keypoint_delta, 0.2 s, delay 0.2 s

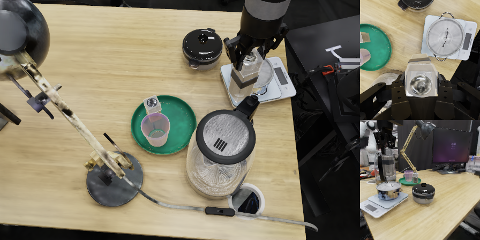R 149 546 424, 1 100 0, 93 0 36, 42. Camera 789, -1 89 45, 100 1 0

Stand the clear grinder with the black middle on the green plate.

R358555478537501514462501485
